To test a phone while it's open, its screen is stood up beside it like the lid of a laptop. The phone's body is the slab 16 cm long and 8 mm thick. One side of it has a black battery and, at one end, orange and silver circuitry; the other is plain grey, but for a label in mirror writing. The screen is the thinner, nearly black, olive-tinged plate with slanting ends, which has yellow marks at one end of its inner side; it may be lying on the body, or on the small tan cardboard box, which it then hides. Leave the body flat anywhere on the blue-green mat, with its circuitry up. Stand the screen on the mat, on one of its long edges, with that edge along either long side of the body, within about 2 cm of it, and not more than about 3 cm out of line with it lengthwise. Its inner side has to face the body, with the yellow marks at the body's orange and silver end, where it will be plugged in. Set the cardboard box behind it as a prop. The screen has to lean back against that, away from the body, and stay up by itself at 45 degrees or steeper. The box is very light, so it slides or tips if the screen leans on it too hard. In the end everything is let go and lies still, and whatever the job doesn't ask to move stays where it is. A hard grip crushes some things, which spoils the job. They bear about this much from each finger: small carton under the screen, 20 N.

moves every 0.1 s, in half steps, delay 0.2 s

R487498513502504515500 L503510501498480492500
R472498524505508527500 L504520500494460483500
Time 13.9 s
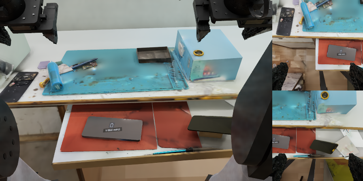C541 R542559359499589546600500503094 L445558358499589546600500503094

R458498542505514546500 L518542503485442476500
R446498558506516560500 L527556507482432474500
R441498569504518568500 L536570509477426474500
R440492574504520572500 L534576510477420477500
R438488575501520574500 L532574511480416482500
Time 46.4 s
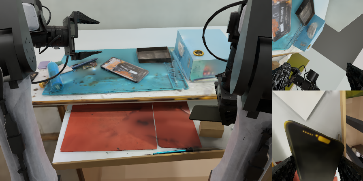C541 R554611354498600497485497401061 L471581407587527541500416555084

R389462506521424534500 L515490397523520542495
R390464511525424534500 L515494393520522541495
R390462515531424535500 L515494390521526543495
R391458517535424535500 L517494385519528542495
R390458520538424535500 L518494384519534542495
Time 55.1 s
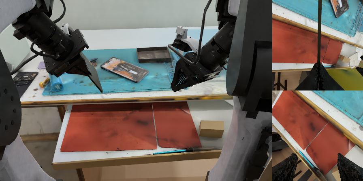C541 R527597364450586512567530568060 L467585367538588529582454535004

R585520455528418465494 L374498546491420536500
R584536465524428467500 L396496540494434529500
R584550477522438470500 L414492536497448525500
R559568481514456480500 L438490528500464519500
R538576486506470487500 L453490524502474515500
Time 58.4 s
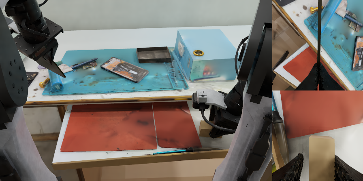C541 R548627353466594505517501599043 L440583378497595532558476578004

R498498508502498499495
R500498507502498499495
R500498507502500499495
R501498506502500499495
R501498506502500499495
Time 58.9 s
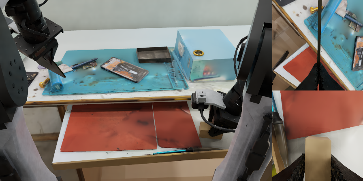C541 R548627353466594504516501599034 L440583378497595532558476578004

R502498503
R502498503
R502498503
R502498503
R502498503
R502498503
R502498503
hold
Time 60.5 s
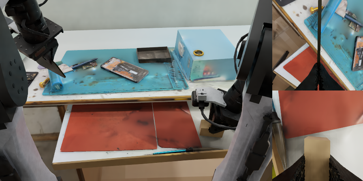C541 R548625354466594505515501599031 L440583378497595532558476578004

R490372499493522497500
R453400524494528494500
R415432542491530494500
R381466547488530496500
R380478552490534495500
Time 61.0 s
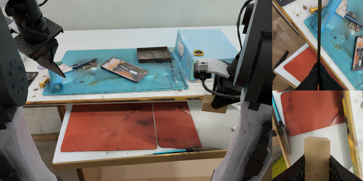C541 R544606362470595509522498598031 L440583378497595532558476578004

R386488560491538494500
R393496574496540493500
R394502583499540494500
R396500587502542496500
R395498589503540498500
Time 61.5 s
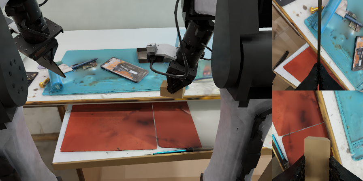C541 R519603372474596506531502595031 L440583378497595532558476578004

R393498590505540501500
R391500590507538503500
R390500585507538503500
R390500585506536506500
R390502585505534509500
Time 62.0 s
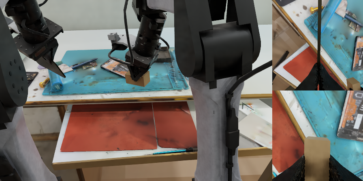C541 R495604387476597510546502589031 L440583378497595532558476578004

R404504581508526509500
R417508576511520510500
R454514544505514504500
R484520519500512500500
R503514505497508499500
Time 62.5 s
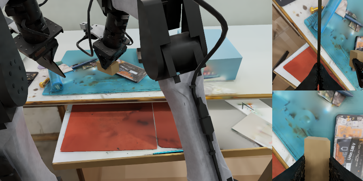C541 R473605404472594519556500583031 L440583378497595532558476578004

R506508506499506498500
R505508504
R505508504
R505508504
R505508504
R505508504
R505508504
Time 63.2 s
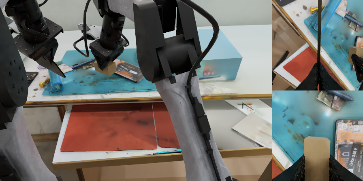C541 R471606405473594519559500581031 L440583378497595532558476578004

R502506503
R502504503
hold
hold
hold
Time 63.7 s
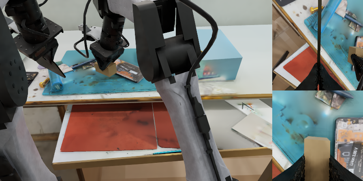C541 R471607405474595519560500580031 L440583378497595532558476578004

R497502507504502502500
R496506512505502504500
R496518512505502504500
R496524509504502502500
R496526505
R496524505
R497518507
R499514505504502502500
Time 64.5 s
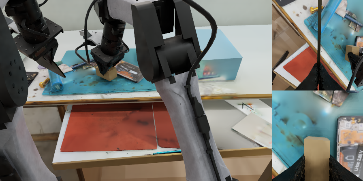C541 R471612405474595519561501580031 L440583378497595532558476578004

R497504507
R498506504
R498504504
R499504505
R499504505503500501519
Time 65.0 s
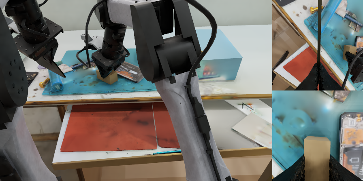C541 R472615405474595519561501579031 L440583378497595532558476578004

R498504504503500501519
R498502504503500501511
R499504503
hold
hold
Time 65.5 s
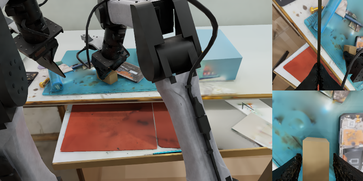C541 R472615405474595520561500579049 L440583378497595532558476578004

R503490493497500499500
R507484484493500497500
R505454485493498497500
R502424487495494499500
R533408485503492501500
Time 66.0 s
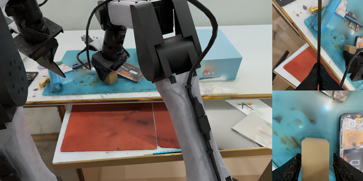C541 R472615405474595519561500579049 L440583378497595532558476578004

R567418468505492501500 L498500501500496500500
R614442433496490498500 L511502510500492500500
R639430420500492500500 L524504516500490500500
R641420417503490505500 L558508535500492500500
R632422413504486507500 L588510552
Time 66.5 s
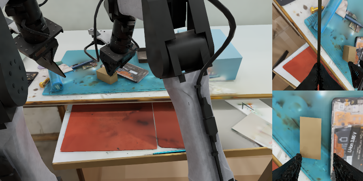C541 R486608399477596517561500579049 L441584379497595531555476580004

R622432416505484509500 L609510565
R619444411502482508500 L610512566503496505500
R615452412502484508500 L607512568501494506500
R611452414501488509500 L606512567502492508500
R583456424501490509500 L607512573508494505500
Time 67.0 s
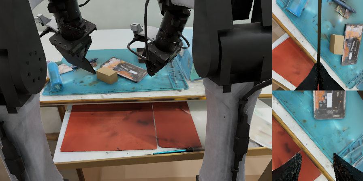C541 R514600388477595520562499578049 L461587388499596529558476578004

R557460435501490509500 L607514573510498505500
R523468449499490510500 L575526550506498506500
R502472457499492510500 L545538531504498507500
R490474464499492510500 L512538509500496507500
R486472466498492508500 L498534501498496508500
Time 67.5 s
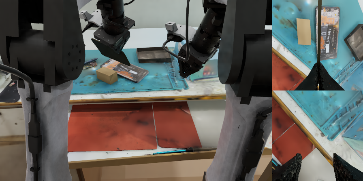C541 R533597381478595522564497577049 L484591401501595532560474576004

R486470469498494508500 L492530495496496509500
R486470469498494508500 L492526495496496509500
R485470472500494507500 L492522498498498508500
R485470472501494509500 L492520498498498508500
R487474475500496507500 L493520497498498508500
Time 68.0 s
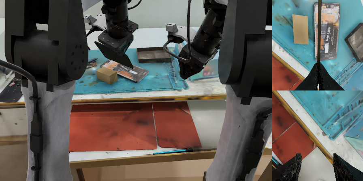C541 R533597380477595521563498578049 L485594402501595533559473576004

R490482480499498505500 L493518497498498508500
R495496489 L493516497498498508500
R498502497 L497510499
L502508499
L503506498
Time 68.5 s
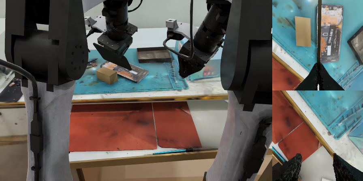C541 R531593376473594521561500579049 L484595402497595532559475577004

R502502503 L503502498
R502502503
R502502503
R502502503
R502502503
R502502503
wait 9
L501502506503500498500
L503508512
L501520513
L499534510
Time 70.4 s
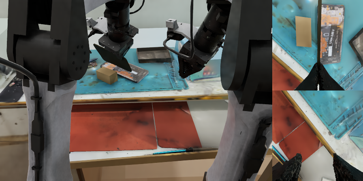C541 R531593376473594521561500579049 L484596402496595532559476577004

L497542507
L496544500
L495534503
L495526503503498498500
L495514503
